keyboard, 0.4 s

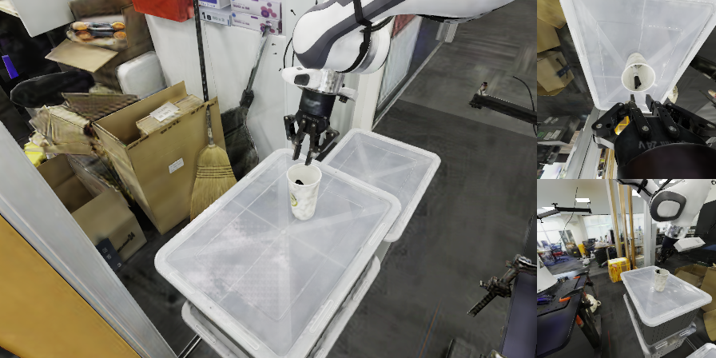R 57 527 600, -23 93 -30, 82 2 -57, 31. Camera 738, -3 70 71, 100 5 0

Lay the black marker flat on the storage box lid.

> f3 q1 x1
